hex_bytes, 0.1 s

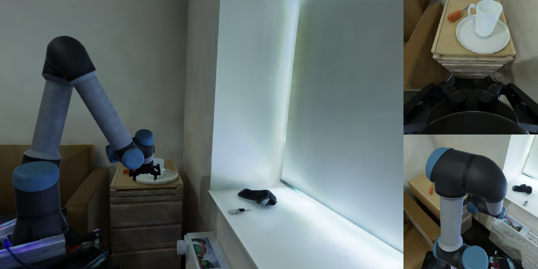R -270 397 1192, -13 82 55, 98 0 22, 85. Camera 508, 0 14 99, 100 -2 0

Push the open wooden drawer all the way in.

done
